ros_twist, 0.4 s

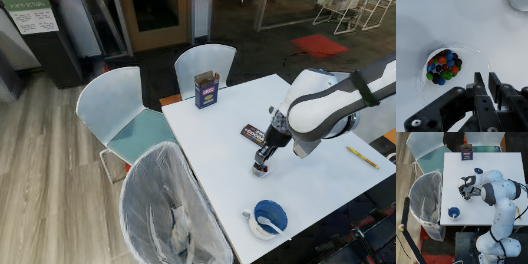R 512 206 88, -8 31 -95, -26 91 32, 14. Camera 286 562 672, 59 -29 -76, -43 -90 2

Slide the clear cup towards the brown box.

twist: {linear: {x: -0.007, y: 0.015, z: 0.007}, angular: {x: -0.46, y: -0.12, z: 0.00}}
gripper: {position: 0.040}
